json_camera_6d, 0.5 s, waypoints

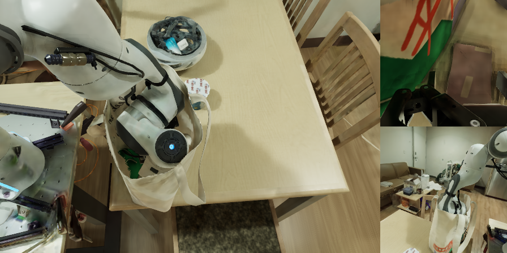R -98 92 899, -17 14 97, 95 -24 20, 80. Camera 852, -1 -47 -88
{"arm": {"position": [-0.098, 0.092, 0.899], "rotation": [-0.266, -0.959, 0.093, 0.948, -0.243, 0.204], "gripper": 0.080}}

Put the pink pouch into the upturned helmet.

{"arm": {"position": [-0.098, 0.092, 0.897], "rotation": [-0.266, -0.959, 0.092, 0.950, -0.245, 0.196], "gripper": 0.018}}
